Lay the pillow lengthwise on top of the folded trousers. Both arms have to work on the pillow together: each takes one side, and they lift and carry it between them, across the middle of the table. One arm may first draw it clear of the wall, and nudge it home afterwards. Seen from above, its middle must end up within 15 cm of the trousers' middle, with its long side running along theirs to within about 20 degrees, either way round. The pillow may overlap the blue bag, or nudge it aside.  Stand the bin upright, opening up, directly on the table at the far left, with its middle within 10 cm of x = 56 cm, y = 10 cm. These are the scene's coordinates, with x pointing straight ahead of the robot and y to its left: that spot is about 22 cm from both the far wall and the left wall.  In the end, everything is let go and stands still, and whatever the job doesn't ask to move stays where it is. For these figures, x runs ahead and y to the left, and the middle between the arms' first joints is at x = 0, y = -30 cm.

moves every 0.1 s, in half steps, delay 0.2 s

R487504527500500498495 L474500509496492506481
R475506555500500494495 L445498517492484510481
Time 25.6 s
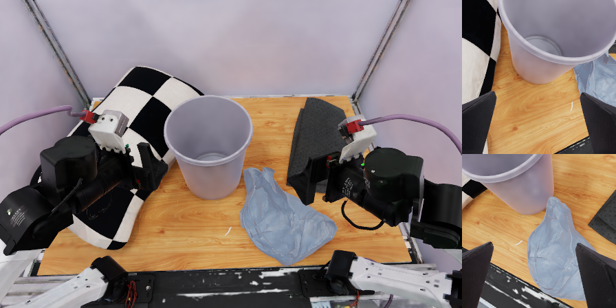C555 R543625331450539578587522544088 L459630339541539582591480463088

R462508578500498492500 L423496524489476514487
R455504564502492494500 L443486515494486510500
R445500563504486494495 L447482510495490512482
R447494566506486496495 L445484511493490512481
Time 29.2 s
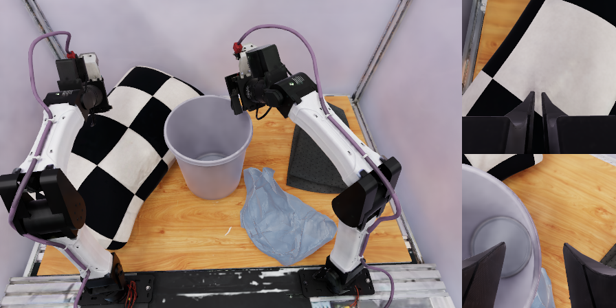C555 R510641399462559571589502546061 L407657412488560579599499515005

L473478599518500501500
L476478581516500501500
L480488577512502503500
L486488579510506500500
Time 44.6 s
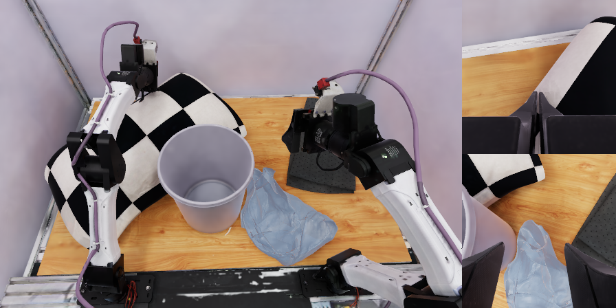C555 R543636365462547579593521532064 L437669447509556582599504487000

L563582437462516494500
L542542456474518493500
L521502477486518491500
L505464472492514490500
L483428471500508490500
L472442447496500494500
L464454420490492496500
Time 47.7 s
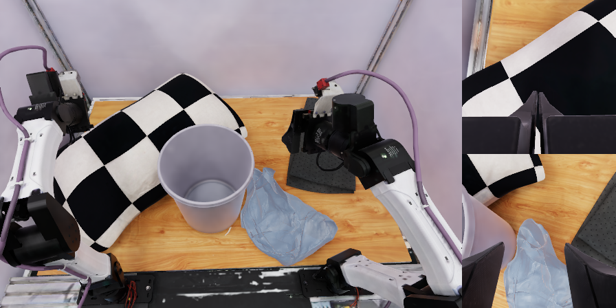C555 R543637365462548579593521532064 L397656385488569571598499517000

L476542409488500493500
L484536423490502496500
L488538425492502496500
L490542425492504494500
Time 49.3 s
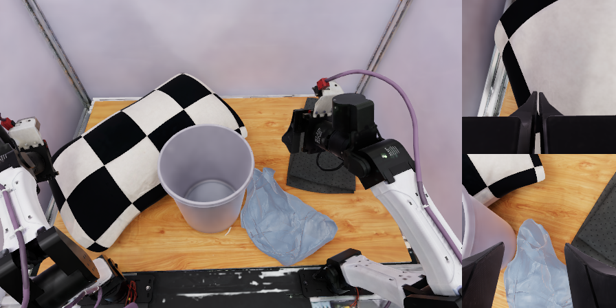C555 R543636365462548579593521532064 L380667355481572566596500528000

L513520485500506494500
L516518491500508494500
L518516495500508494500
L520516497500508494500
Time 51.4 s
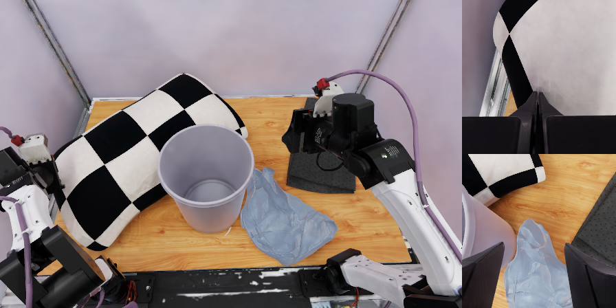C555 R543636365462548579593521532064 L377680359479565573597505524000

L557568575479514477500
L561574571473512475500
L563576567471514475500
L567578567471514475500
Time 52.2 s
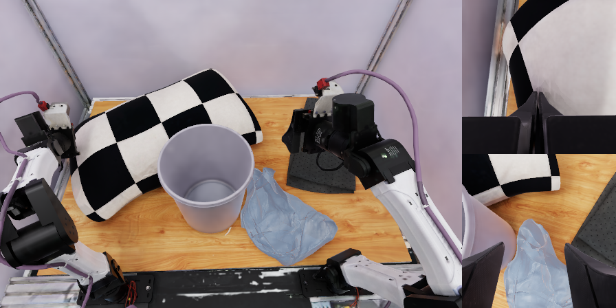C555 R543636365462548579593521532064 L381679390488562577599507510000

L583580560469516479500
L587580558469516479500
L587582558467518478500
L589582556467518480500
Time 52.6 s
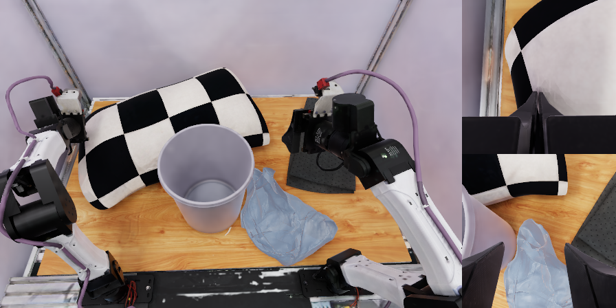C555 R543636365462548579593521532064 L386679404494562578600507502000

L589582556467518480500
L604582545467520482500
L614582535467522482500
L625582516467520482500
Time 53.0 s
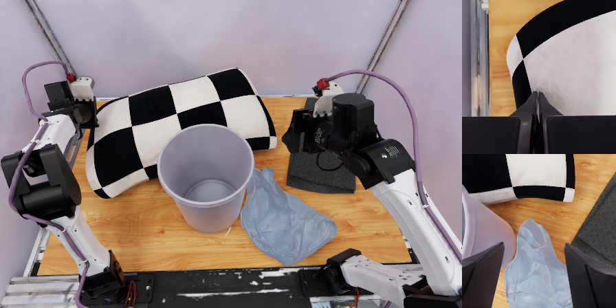C555 R543636365462548579593521532064 L391680418499563578600507496000

L624584502467518482500
L617586490467514484500
L595588480465510484500
L585588478465508484500
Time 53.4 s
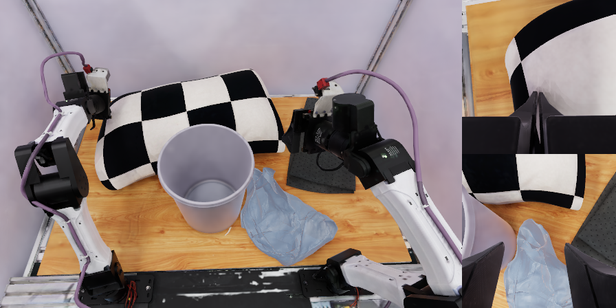C555 R543636365462548579593521532064 L402679424505562578599507488000

L579590478465506484500
L579590478465504484500
L579590478465504484500
L579592478465504484500
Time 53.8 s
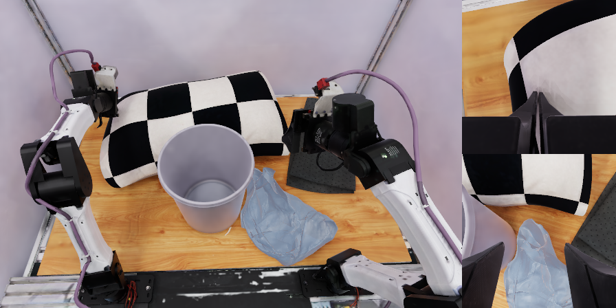C555 R543636365462548579593521532064 L406679426506562578599507487000

L577592476465504484500
L575594474465504484500
L575594474465506484500
L571592473465506484500
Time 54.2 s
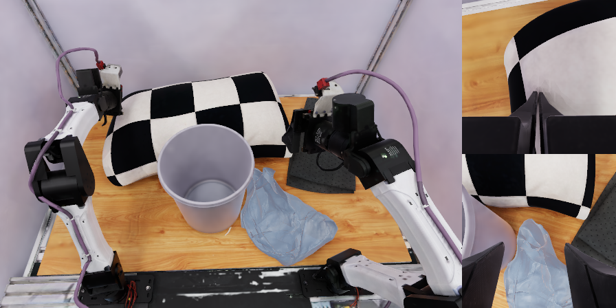C555 R543636365462548579593521532064 L409678428506562579599507488000

L569594471465506484500
L566594469463506484500
L562594467463506486500
L562594467463506486500
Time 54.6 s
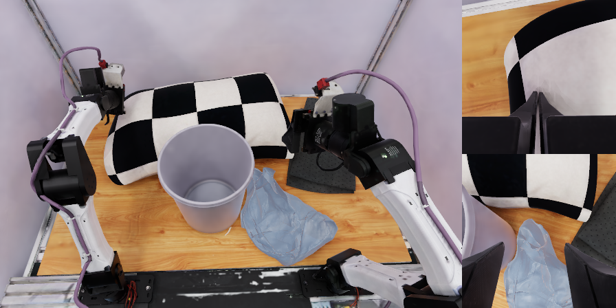C555 R543636365462548579593521532064 L410678428506561579599507488000

L560594467465506486500
L560594465465506486500
L560594465465506486500
L560594465465506486500
R519504513500506508500 L547568470469504481514
R541508526499514518500 L535540478473502477506
R554512535499518524500 L525518481475502471505
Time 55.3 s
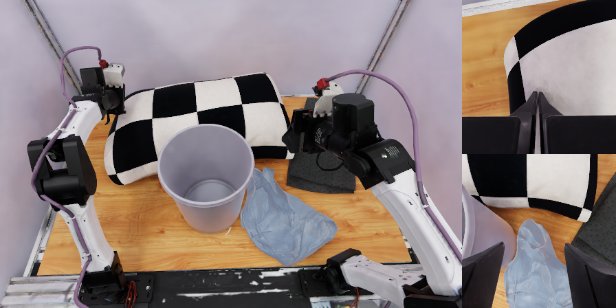C555 R544636365463548579593521531064 L410678429506562579599507488000

R558522539497518530500 L511496482480500463500
R554524539496516536500 L493472486488496457505
R539518532498510532500 L493472488492494462506
R534522540498508536505 L483476487494490460507
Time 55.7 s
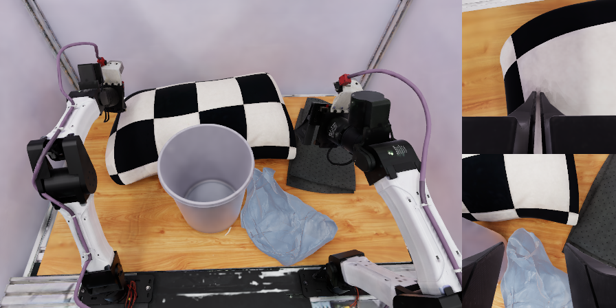C555 R556638372470545584594531517064 L412676428514564576599495486002

R530528547496506540505 L483482483494490458505
R524530543496504536500 L491488486494492462500
R524538551492502538500 L491490484494490460500
R513536555494498542500 L495490482494490456500
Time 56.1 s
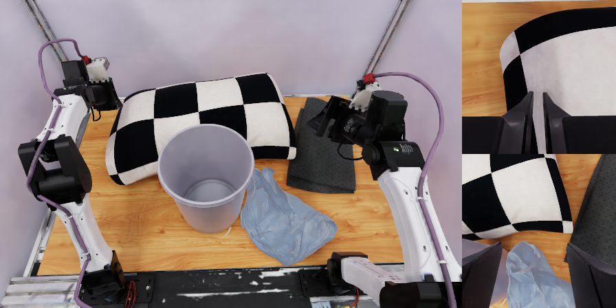C555 R566640379472541587589546507068 L408672426521561576597478491008

R506530548496496538500 L499492482494492462500
R503542554494494540500 L497498478494492460506
R495542558494490544500 L495502474494492458506
R492532548496490538500 L499500478494492464505
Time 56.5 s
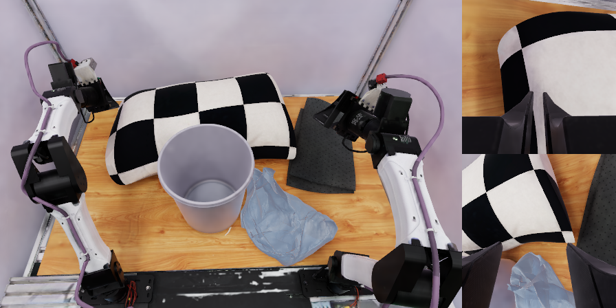C555 R569645386468540586581559503068 L407671424528559576593463494009

R489542554492488540500 L495488480498492462500
R483540553494484542500 L495476482502490460500
R482530545496484536500 L499478484502492464500
R486536551494484540500 L495476482502492462506
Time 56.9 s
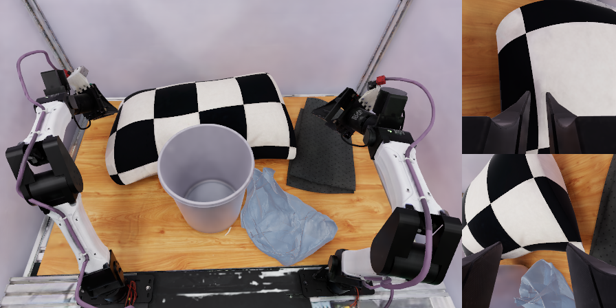C555 R570652397459536584568574502068 L405675421536556575584446501014

R483528555496484542500 L493466484504490460506
R486512545500486536500 L497466486506492466500
R487516553500486538500 L495466482504492464500
R487512555500486540500 L495462482506492460500
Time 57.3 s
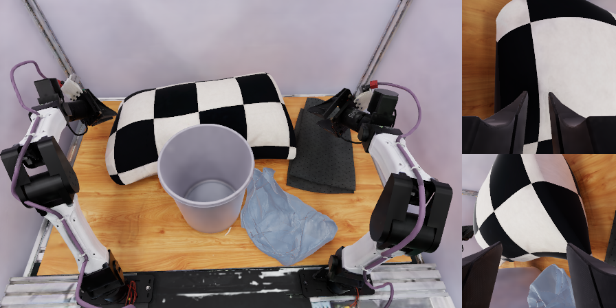C555 R569661406449533579553585498068 L404676417541551575573432507020

R488502549502486534500 L497462486506494466500
R487516553498486536500 L493464482506492464506
R485518553494486540500 L493464482504492462506
R486508547498488534500 L497466484504494468500
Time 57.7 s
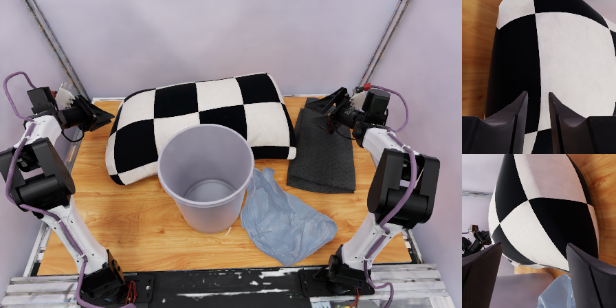C555 R568667414441527576538592497068 L402676415546545577561421510022

R482518551492488536496 L493466484504492464500
R476522551488488539500 L491464484504492462500
R478510545492488534500 L495468484504494466500
R472520543486490533500 L491466482504494466506
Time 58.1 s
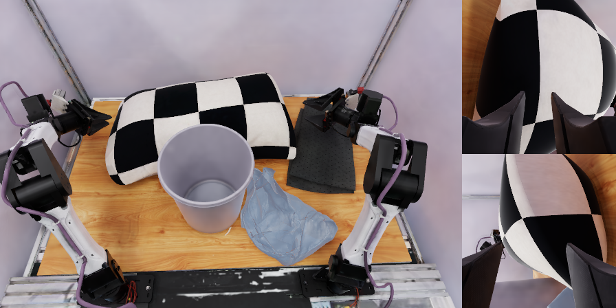C555 R568671422437521574524597494067 L401676413549538578548413513026

R464520536484490531500 L493464484506494468506
R460514538485490529500 L493468484506494468505
R465510524489490523500 L495466488505496476500
R469512517487490519500 L494464492505496480500
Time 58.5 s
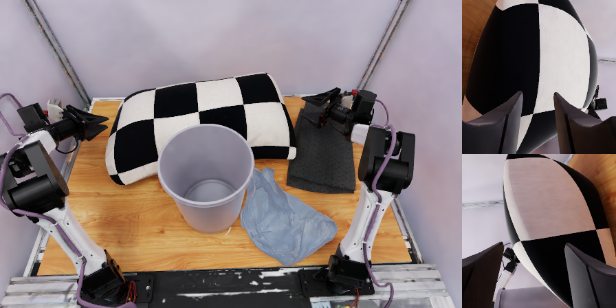C555 R567676432433515573508599487065 L399676409551530580530406516031

R473508515489492518500 L494464494505496482500
R473508517491492516500 L494470490505496484500
R469512513491492516500 L492472490503496484500
R470516509491490514500 L492472492505498488500
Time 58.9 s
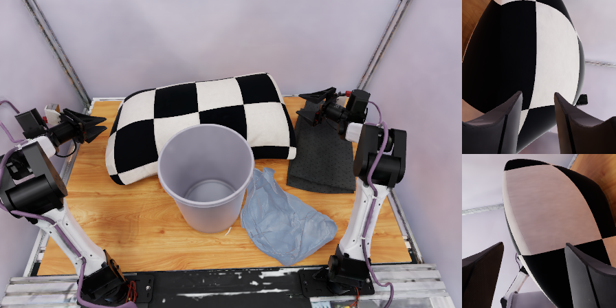C555 R565678436432513572500598482065 L399675408552525582521404516032

R472512507491490512500 L494470494505498488500
R474510507494492510500 L496472492504498490500
R474508507494492510500 L496476492503498488500
R476508503494492510500 L496476492502498492500
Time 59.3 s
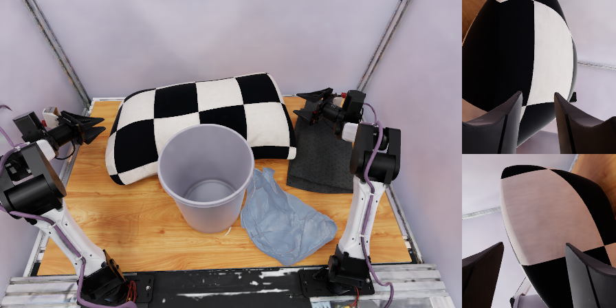C555 R564681439430512571495597478065 L398675408552522582515403516032

R478508499496492508500 L496474496502498494500
R478506495496492504500 L496476496
R480502493498492502500 L498478496
R480502493498492502500 L498478496
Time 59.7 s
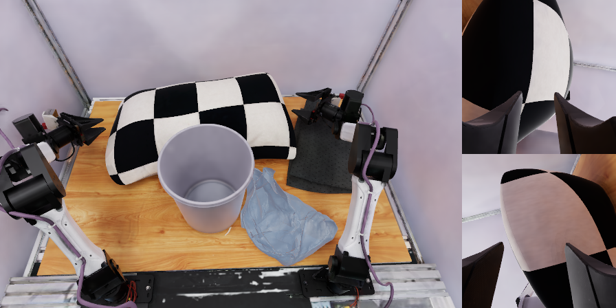C555 R563681440430512570492597476065 L398674407552520583512402517032

R478504493498492502500 L498480496
R480506493498494502500 L498486498
R486506493 L498496500
R494504496
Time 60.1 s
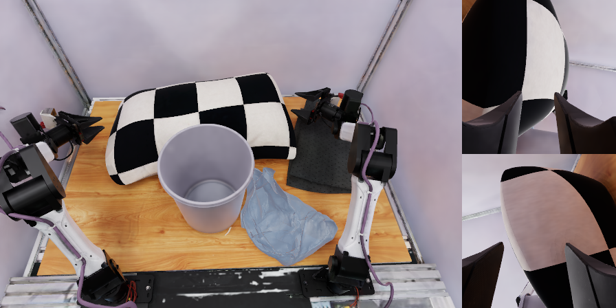C555 R561681440428511569492597476065 L397671407552519583512402515032

R502504498 L500506502
R504504500 L500506502
R504504500 L500504502
R504504500 L500504502
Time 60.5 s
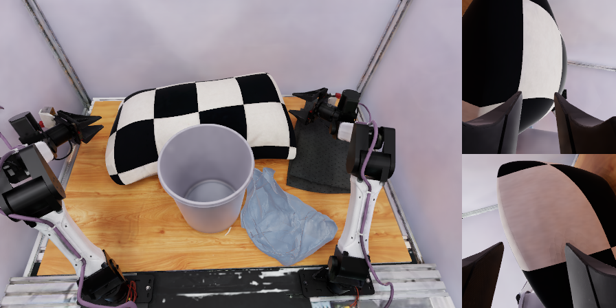C555 R560681439427511568492597475065 L397671406552519583511402515032

R504504500 L500504502
R504504500 L500504502
R504504500 L498504502
R504504500 L500504502
R504502500 L500504502
L498504500
L500504500
L498504500
hold
hold
L500504500
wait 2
R496510498 L494534500
R494518498 L488562497
R494518498 L488562497
R492520500 L488580493
R488520501 L490580492
R488514501 L494560494506502504500
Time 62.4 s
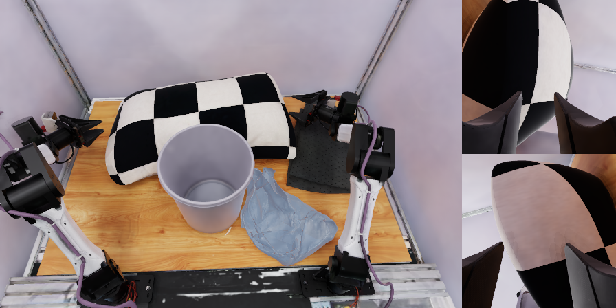C555 R560684438427512568491596474065 L395679406552520583510402518032

R480512501 L498570494506502504500
R472508501 L504574496506502504500
R472504501 L504558498508504504500
R468502500 L520560499506504502500
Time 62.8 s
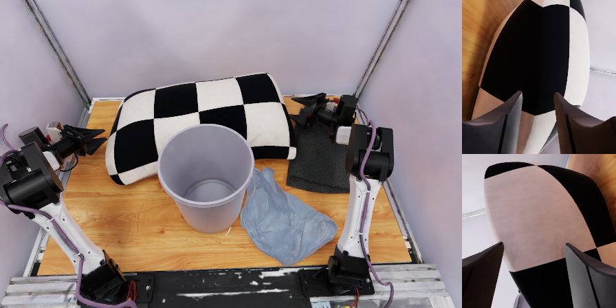C555 R559686438428512568491596474065 L394689406551520583510402518032

R468500500 L536556502506504504500
R460498496 L548536502508502504500
R450494494 L552522504
R446486489 L552506506
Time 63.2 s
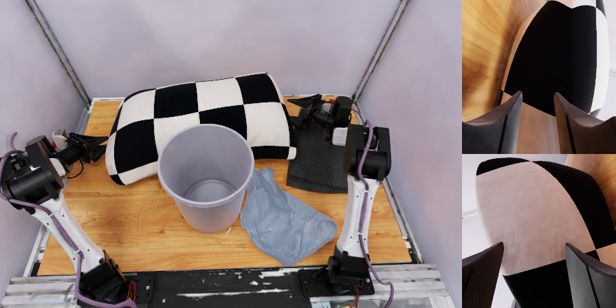C555 R555688437427512568491596474065 L396698405551520583510402517032

R446474489 L550494506
R445448485506498500500 L556476503
R437422481508494500500 L564456501502506500500
R439392479510492500500 L564430505502510500500
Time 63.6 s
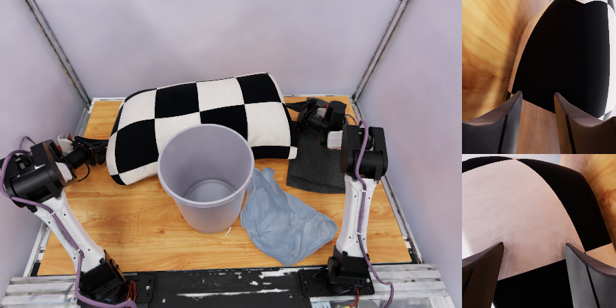C555 R552692437431515570491595471065 L398700405548520585510402517032

R439372477512488501500 L562408507504514500500
R441348471514488501500 L559384515508520500500
R439358471518484503500 L557396513510520500500
R442354463518484503500 L557386521512522501500
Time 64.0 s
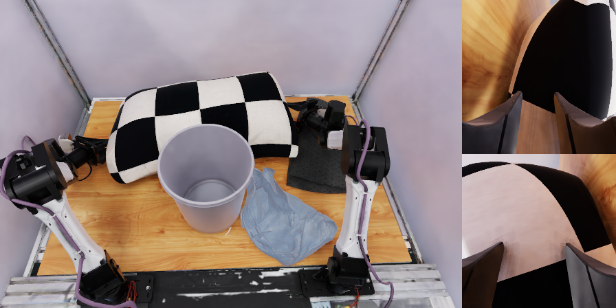C555 R553688437435518574491594468065 L400696405545523586510403521032

R446348457516486503500 L559374527510526500500
R444374459512484503500 L559390523510526500500
R448356455514486503500 L561370527512528501500
R448374461518484503500 L563392513514526501500
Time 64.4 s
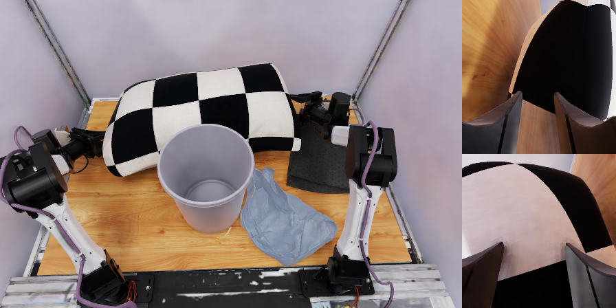C555 R553677435437519576490595469065 L399688409547524585510403522032

R446396463516484505500 L564410507512526501500
R445414469516482505500 L564426499514524501500
R445426471514482505500 L564434497514524501500
R443426471514480505500 L562432499516524501500
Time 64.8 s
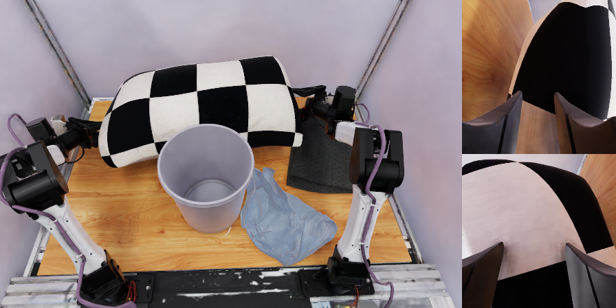C555 R554671433439518577490595470065 L399683410548525584510403523032

R443424471516480505500 L562430499516524501500
R445426473516480503500 L560432499516522501500
R445432473514480503500 L560438499516522501500
R445434473514480503500 L558444499514522501500
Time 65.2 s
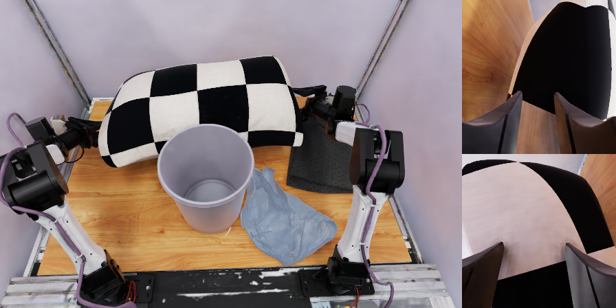C555 R554670433439518577490595470065 L399681410548525584510403522032

R445436473514480503500 L558446499514522501500
R445436473514480503500 L558446499514522501500
R445434473514480503500 L560446499514522501500
R463436472514486503500 L575448524514528501500
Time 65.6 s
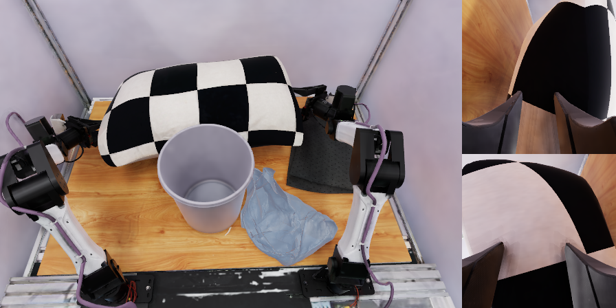C555 R554670433439518577490595470065 L399681410548524585510403522032

R481438469514490503500 L592448548514534499500
R498438466516496503500 L607450573514538499500
R492438468516492503500 L603472557508536496500
R494436466520494499500 L612500549500536492500
R492434460522496499500 L614510545494534490500
